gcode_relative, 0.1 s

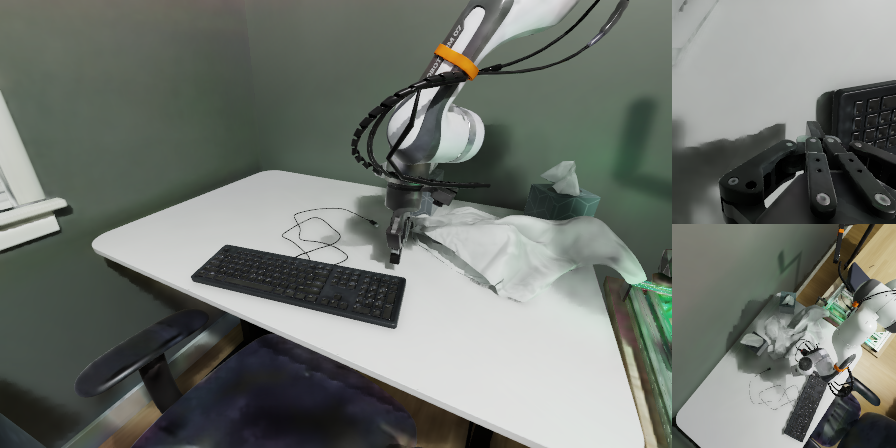R 513 -53 45, -2 18 -98, -12 98 18, 0. Camera 299 539 429, 48 -76 -44, -85 -53 -1

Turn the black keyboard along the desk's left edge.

G91 G1 X-0.5 Y2.0 Z-6.4 A-0.1 B-0.2 C0.0 S0.1
